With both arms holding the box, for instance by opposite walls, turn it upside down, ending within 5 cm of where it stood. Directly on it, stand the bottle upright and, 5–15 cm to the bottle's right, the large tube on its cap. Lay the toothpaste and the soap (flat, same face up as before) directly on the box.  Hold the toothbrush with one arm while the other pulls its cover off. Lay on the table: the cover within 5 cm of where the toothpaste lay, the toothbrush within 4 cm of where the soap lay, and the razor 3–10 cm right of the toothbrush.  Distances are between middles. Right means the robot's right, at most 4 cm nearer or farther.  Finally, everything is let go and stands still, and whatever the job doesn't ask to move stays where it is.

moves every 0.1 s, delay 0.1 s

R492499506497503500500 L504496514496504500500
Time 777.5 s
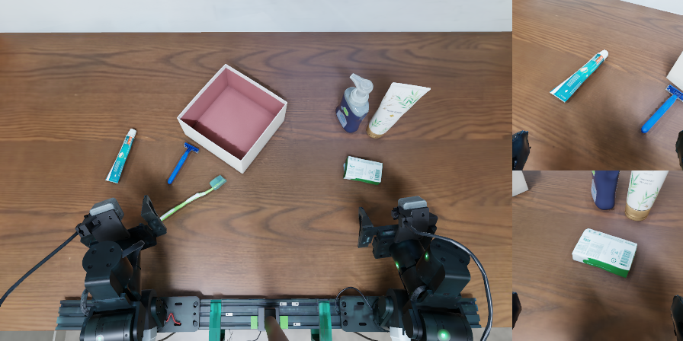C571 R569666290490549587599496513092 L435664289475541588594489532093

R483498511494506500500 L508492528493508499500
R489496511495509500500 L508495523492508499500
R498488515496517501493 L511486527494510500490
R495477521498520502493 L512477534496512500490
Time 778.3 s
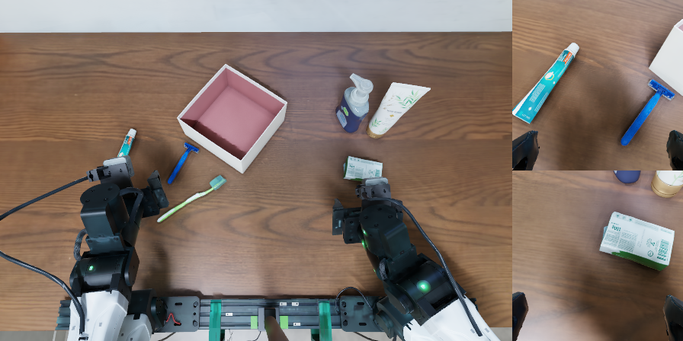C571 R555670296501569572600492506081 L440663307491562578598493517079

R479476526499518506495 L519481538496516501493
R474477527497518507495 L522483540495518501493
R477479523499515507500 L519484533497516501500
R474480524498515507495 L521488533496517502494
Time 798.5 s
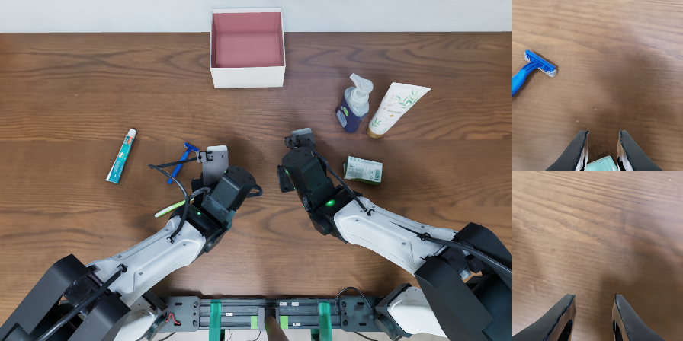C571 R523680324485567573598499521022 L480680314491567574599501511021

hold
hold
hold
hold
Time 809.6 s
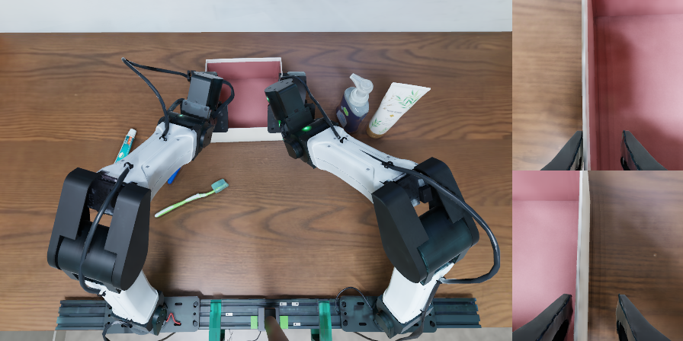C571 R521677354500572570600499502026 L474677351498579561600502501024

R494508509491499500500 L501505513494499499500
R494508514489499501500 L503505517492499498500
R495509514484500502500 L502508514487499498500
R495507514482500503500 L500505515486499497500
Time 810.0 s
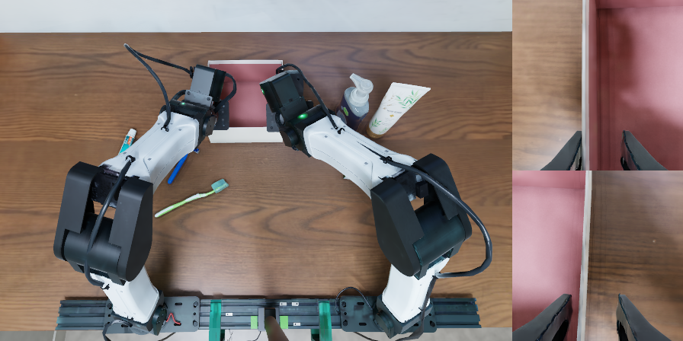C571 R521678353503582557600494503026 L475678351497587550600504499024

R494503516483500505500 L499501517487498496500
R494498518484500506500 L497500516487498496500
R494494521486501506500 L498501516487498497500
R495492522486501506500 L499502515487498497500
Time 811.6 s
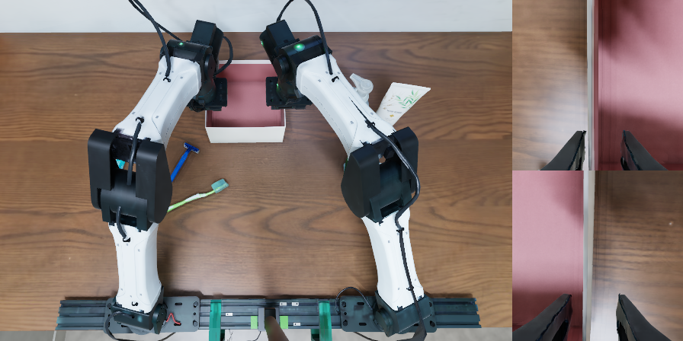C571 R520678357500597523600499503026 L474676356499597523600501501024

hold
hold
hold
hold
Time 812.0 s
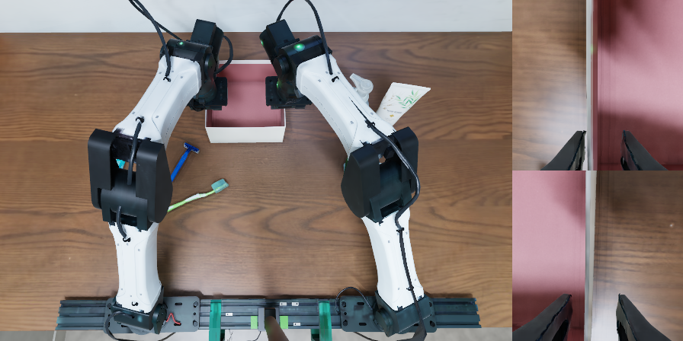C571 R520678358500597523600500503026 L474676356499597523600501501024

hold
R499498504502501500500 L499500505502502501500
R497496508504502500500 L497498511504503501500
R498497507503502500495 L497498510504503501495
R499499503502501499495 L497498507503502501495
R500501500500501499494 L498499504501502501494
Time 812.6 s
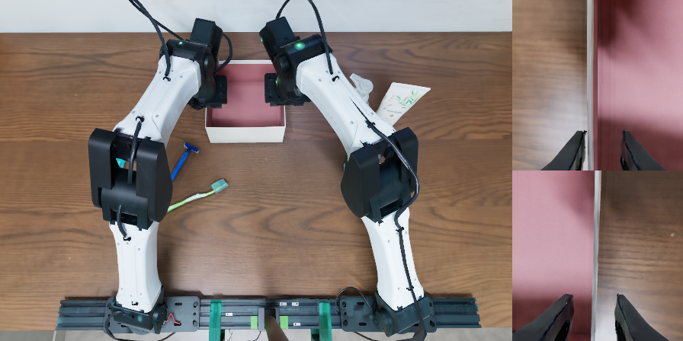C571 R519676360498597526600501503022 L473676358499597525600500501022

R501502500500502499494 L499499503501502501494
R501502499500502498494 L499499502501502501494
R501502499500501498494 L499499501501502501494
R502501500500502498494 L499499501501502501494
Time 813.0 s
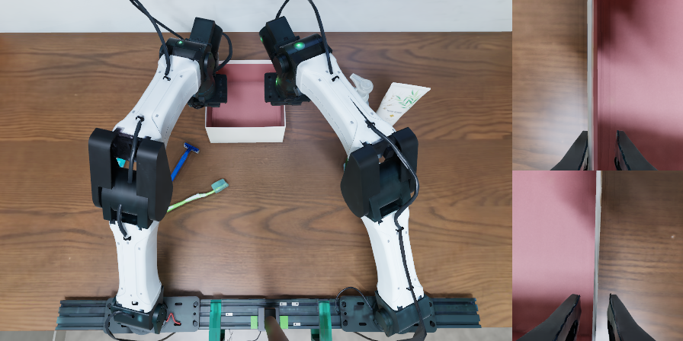C571 R519677360499597526600501503014 L474676359499597525600501500016

R502501500500502499495 L499499501500501500494
R502500499500501499495 L499500500500501500495
R502500499500501499495 L499500500500500500495
R502500499500501499495 L500500500500500500495
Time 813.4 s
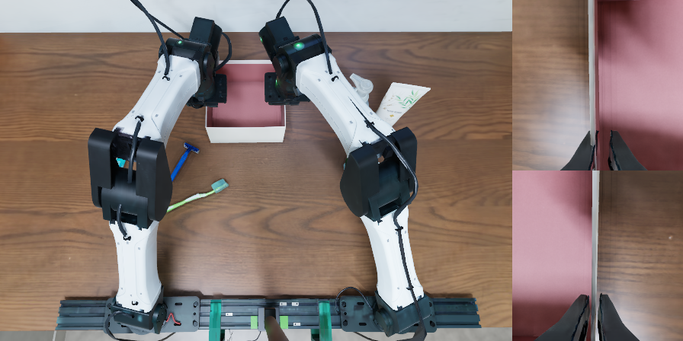C571 R519677360499596527600500502003 L473676359499597526600501499005

R502500499 L500500499500500500495
R502500499
R502500499
R502500499500500499507
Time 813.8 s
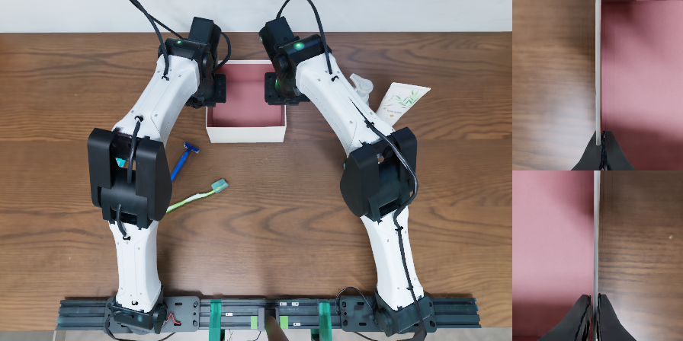C571 R519677360499596527600500501003 L473676359500596527600501500003

R502500499
R502500499 L501500499500501500507
R502500499
R501482499507500500500 L499483499507501500500
R501465499514500500500 L497466498515501500500
R500460502521500500500 L495461501521500500500
R498458508525500500500 L493458505524500501500
R496464512525498500500 L492463507524498502500
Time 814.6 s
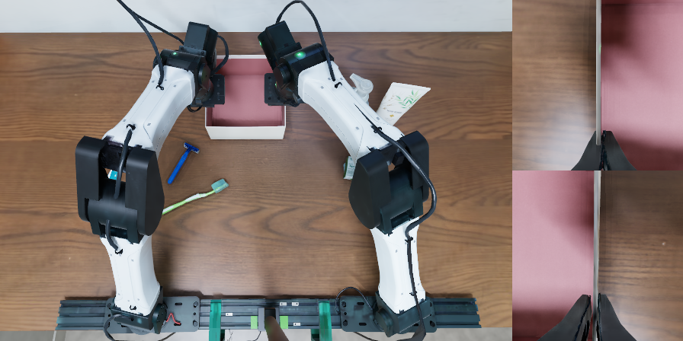C571 R519671361500590543600500501003 L472671361501590544600499499003

R495473514523497500500 L491472507523497502500
R494479517522494500500 L490479506521495502500
R493481518522493499500 L490481505520493502500
R492480520522491500500 L490481505520491502500
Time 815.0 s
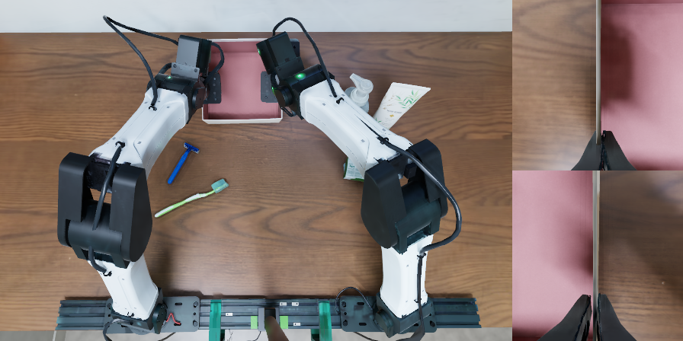C571 R515669369496575566600502505003 L469668366497574567600501504003

R492478522522490499500 L490480505521490502500
R492478522522489499500 L491481504521489502500
R490480522522488499500 L492482503520488502500
R489483521522487500500 L492484502520487503500
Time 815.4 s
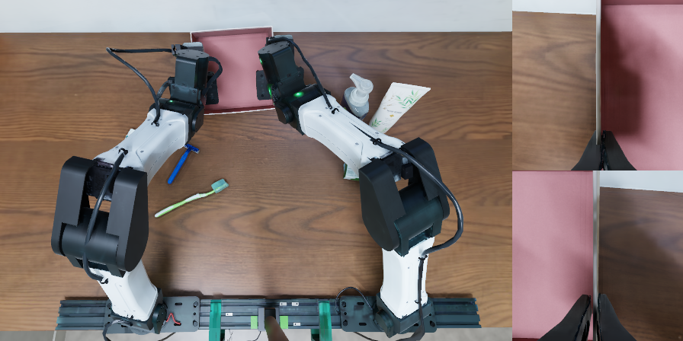C571 R512666375489559580599501512003 L466666369490558581599501512003

R489486522521486501500 L492487501520487503500
R487494521520485502500 L492494499518487504500
R486503520518485502500 L492502498517487505500
R488512518517487503500 L494511498516488506500
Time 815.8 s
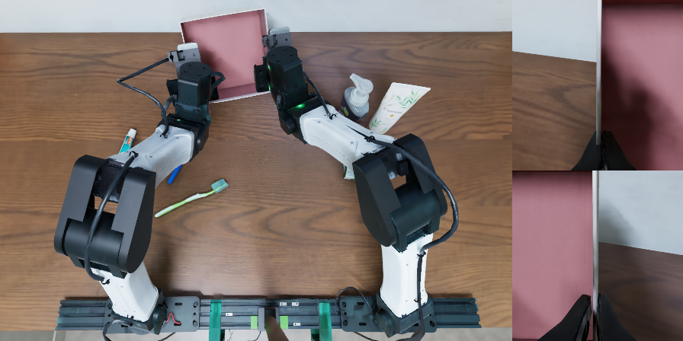C571 R508660384477530592597500524003 L463660372476530592597500525003

R490517516516487503500 L496517498515489506500
R491522513517489504500 L498520498515491507500
R493524512517490504500 L499522498516492508500
R495528508517493505500 L500526498516494508500
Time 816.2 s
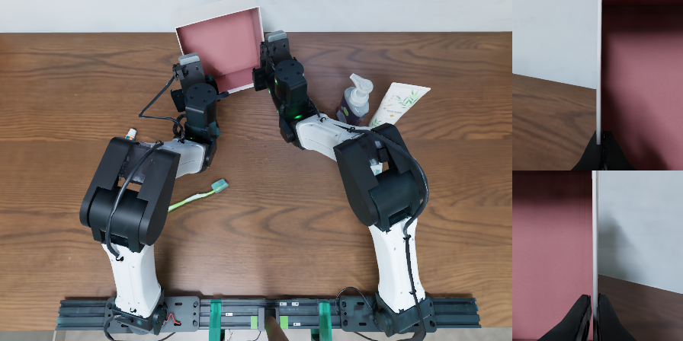C571 R505664389468506595595500532003 L462665373467506594594499533003

R496530506517494505500 L500529498516496509500
R496520505511495502500 L500520498509497506500
R498508505506497500500 L502508501503498503500
R500505503499498497514 L504505500496499500514
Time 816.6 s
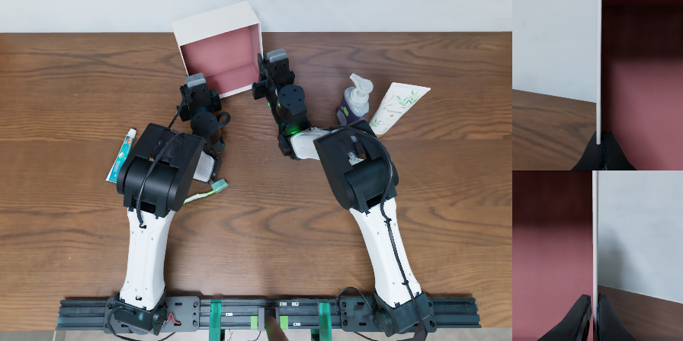C571 R504669389466494594594501534003 L461670372465492593594500535003

R501506501495498496513 L504506498493499498514
R502504498489498494512 L506504494488500495514
R503496493486497493505 L507494491486500491506
R503477491486497494500 L507479489488499487500
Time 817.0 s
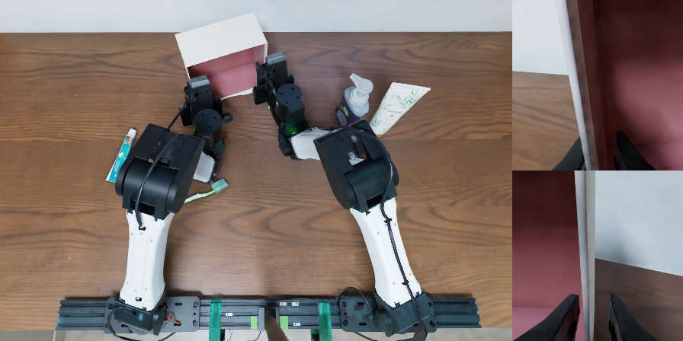C571 R506682387467516593594498534020 L462678370465512593594511534018

R502456493489497496500 L507472490489498485500
R500447497490497497500 L506470492489498484500
R499449499489497498500 L506469496489498484500
R497450503488497498500 L508462503490498483500
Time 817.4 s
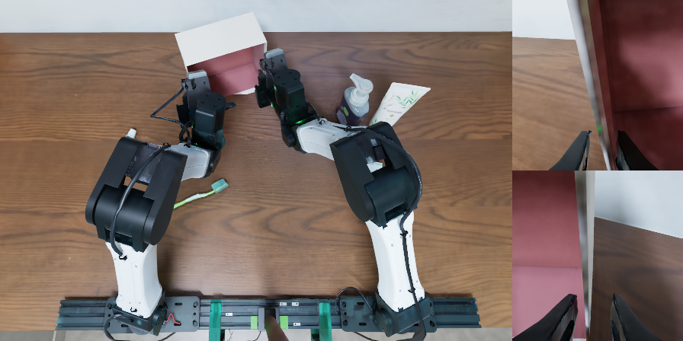C571 R508680382471546584594496534020 L462676365464541584593514533018

R495443507490497499500 L508458507491497482500
R494437510491497500500 L509457509492497482500
R493436511491497501500 L506460509491497482500
R492441511491498502500 L503466509490497483500
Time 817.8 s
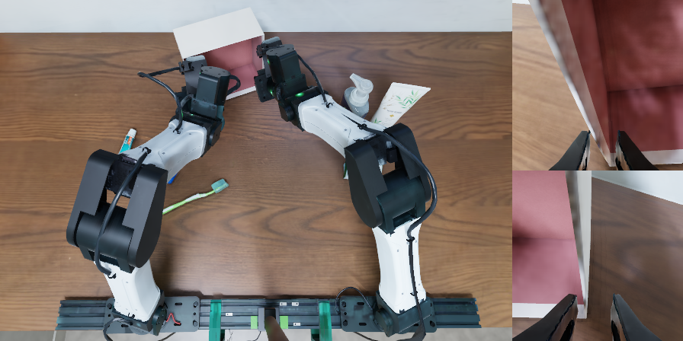C571 R509675381477566572594495535020 L464670364468561573594513531018

R491450511491498502500 L503469509490496483500
R491469510495497503500 L504474510496497486500
R492491508498497504500 L504484510501497490500
R493504504498497504500 L502497505501497494500
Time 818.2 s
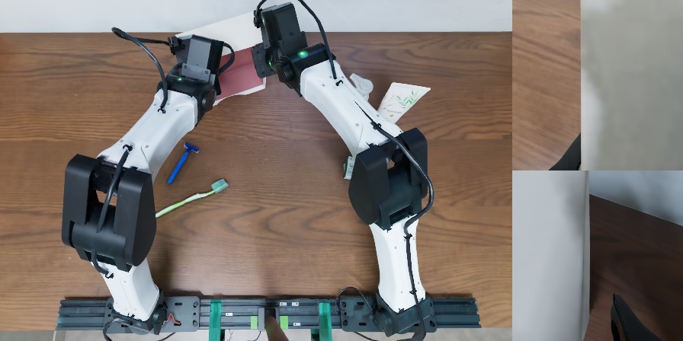C571 R508662383479571567594495534020 L465662366474571566595505532018

R494504503498497504500 L500500503501497496500
R494498504500497504500 L499499503501497497500
R493495505501497505500 L499499503501497497500
R494495503500497504500 L499499503501497498500
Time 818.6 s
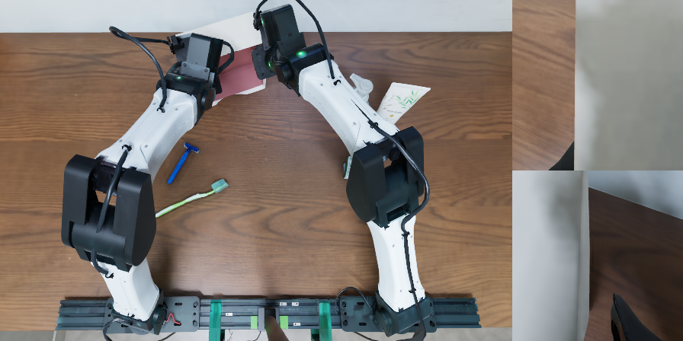C571 R508663384478571566594496535020 L465662366475571566594503533018

R495497502500497503500 L498500502
R496499501 L498500501
R498501500
hold
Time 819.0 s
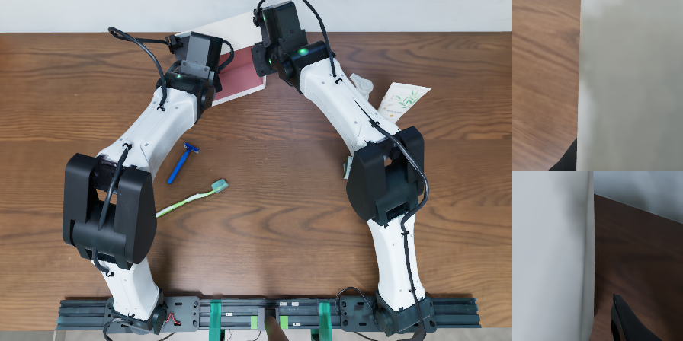C571 R507663384475571566593499536020 L465662367475571566594501534018

hold
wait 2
R499499499 L498499497
R498499497 L497497495499499501500
R498499497500499500495 L497498495499499501495
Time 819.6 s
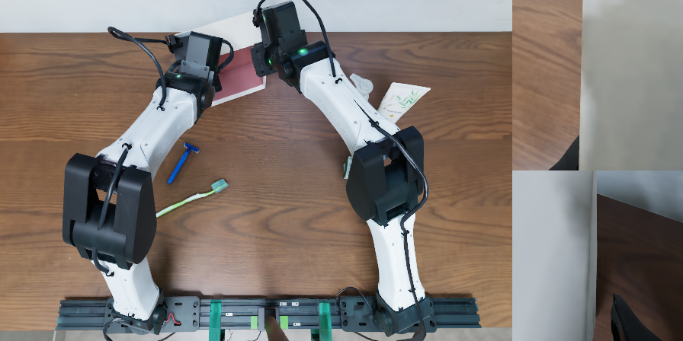C571 R507663384475571566593499537019 L464663366475572565594502534018

R498499497500499500495 L498496497500499500495
R498499497500499500492 L498494499502499500492
R498499498500499499493 L498495499502499500493
R499499498500500499494 L498495499502499500494
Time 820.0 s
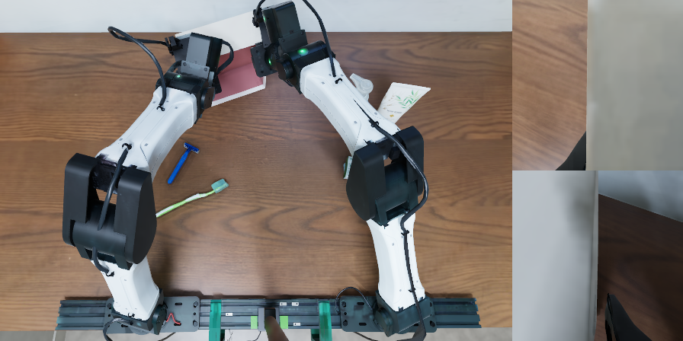C571 R507663384474571565593500537009 L464663366475572564594502535010

R499499498500500499495 L498494499502499500495
R500499498500500499495 L498495499501500500495
L499495499
L501495498
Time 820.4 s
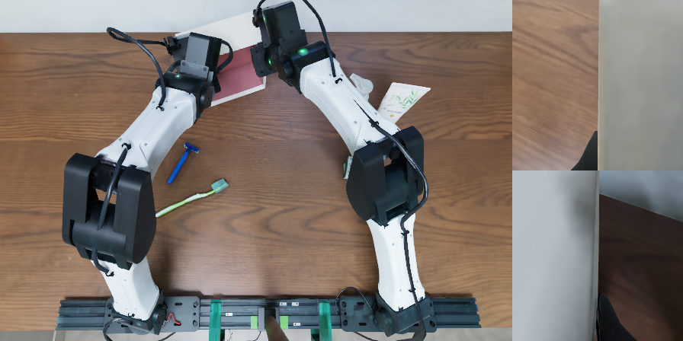C571 R506663384474571565593500537003 L464663366474572565593501536003

L501496498
R501499499500500499506 L501496498
L501496498501501501506
L501496498
L500496498
L501496499
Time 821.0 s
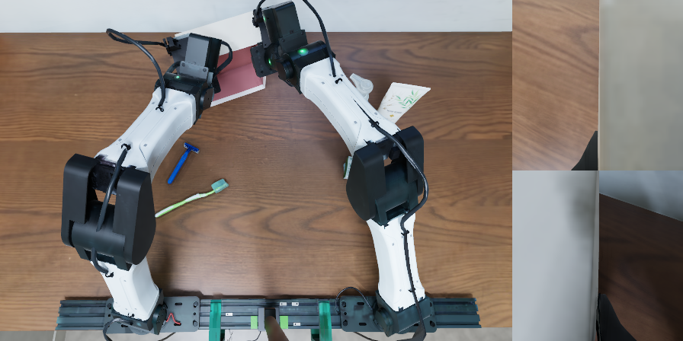C571 R506663384474571565593500537003 L464663366474572565593501536003

R505499492507500502500 L504496492507501504500
R508499485514500505500 L507496485514501506500
R511501477517501506500 L508497478517500508500
R513502474517501506500 L512498476518500508500
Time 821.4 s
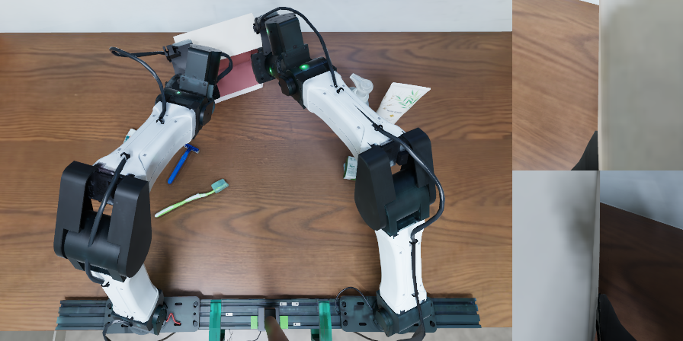C571 R506662381469559574592501538003 L464663362471561574593501536003

R514504475517501505500 L512501476518500508500
R514506475517501505500 L513503476518500508500
R514508475517502505500 L513505477518499509500
R514510476517502506500 L513507477517499509500
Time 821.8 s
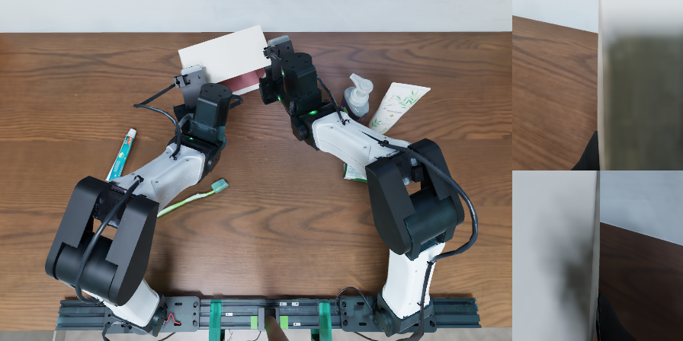C571 R509663373464537586592500539003 L466663355467538586593501536003

R513512478515502505500 L512509479516499508500
R513516481512503503500 L512514483513500507500
R513521484508503502500 L512519487509500505500
R509524490503503500500 L509521492503500504500
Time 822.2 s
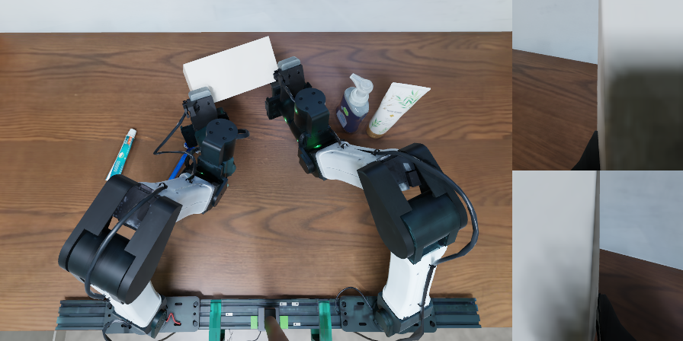C571 R511660367462514591592499539003 L469661349464515592593500536003

R507527492501502500500 L507523493501500504500
R507524493502502501500 L507520493503500503500
R508525492503502501500 L507522492503500503500
R507526492502502500500 L507523492503500503500
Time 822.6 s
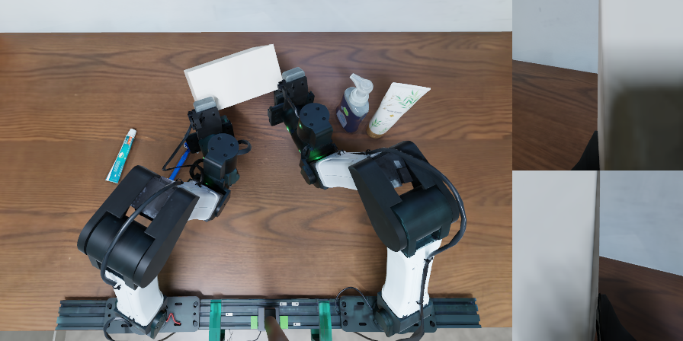C571 R512662365461506592592500539003 L470663347464508593593501537003

R507526492502502500500 L507523492503500503500
R507524493502502500500 L507521493502500503500
R506523495 L507520495
R505521496497502498500 L506518497
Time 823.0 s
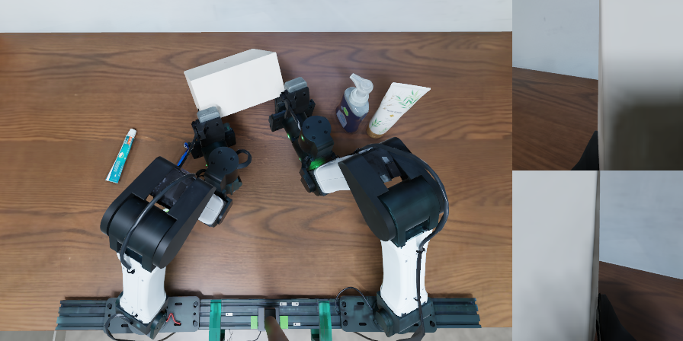C571 R513664363461500592592500539003 L470665345463501593593501537003

R505518497497502498500 L505516498
R505517497497502498500 L506515499
R505517498497502498500 L506515499
R505517498497502498500 L506515499
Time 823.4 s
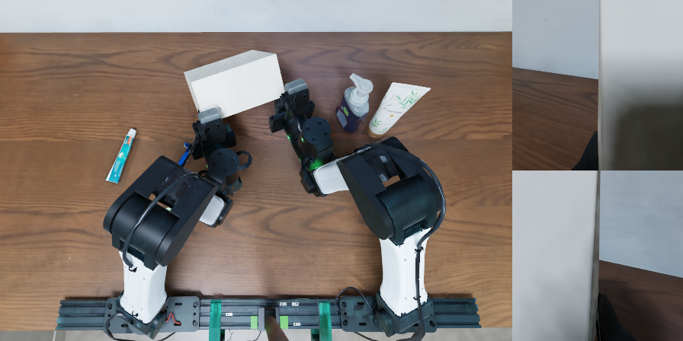C571 R513665363461501592592500539003 L471666345462502593593502538003

R504514498498502498500 L505513499
R504509499499502498500 L504508500
R502504500 L503503500
R502502501 L503502501
